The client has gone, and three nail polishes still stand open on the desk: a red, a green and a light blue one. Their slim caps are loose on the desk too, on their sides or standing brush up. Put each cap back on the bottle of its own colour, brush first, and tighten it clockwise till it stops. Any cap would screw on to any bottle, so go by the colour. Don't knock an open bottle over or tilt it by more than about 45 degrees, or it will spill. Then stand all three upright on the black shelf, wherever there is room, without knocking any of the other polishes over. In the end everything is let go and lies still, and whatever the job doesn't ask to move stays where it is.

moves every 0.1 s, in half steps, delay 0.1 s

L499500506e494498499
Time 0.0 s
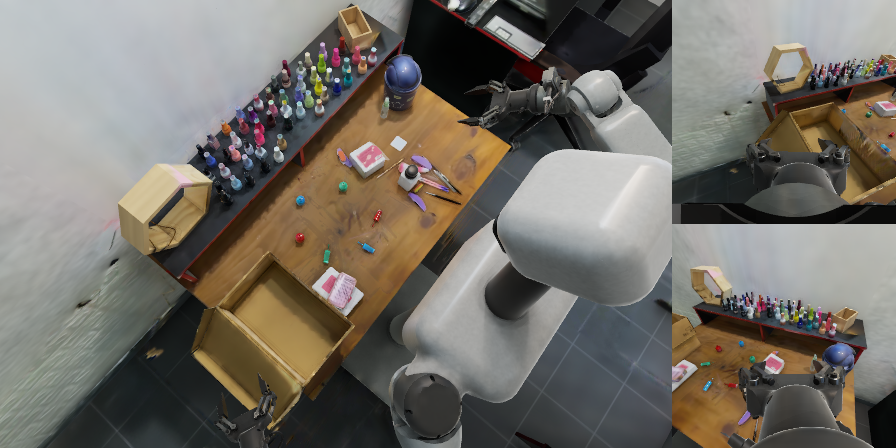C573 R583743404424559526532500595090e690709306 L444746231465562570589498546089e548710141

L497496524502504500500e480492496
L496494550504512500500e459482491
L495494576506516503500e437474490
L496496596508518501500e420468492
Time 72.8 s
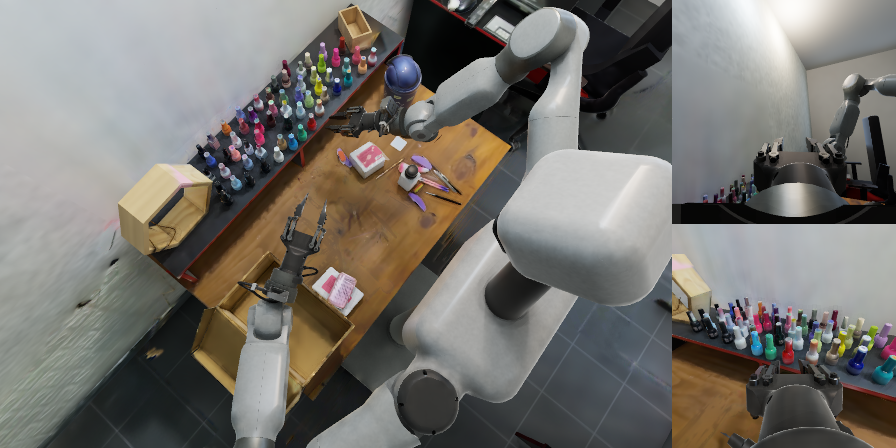C573 R492778414419551528534501594037e606664391 L490718330533479592594507468044e461694181

done
